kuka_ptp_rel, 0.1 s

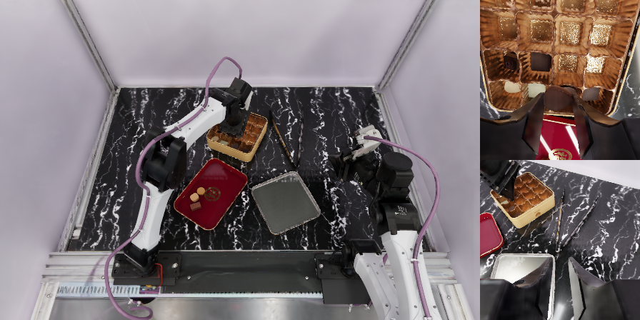R joints -1 32 37 -20 -25 -6, 248 -238 247, 88 41 -25, 43 -90 0, 22. L joints -32 129 114 -50 -6 -11, 441 49 88, 42 -13 -90, -33 -94 -2, 33. Camera -186 22 938, 52 0 -86, 1 -100 0

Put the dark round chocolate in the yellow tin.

R: GRIP(21.7)
L: PTP_REL {A1 -0.05, A2 0.75, A3 0.97, A4 0.11, A5 0.03, A6 0.53}
L: GRIP(26.9)
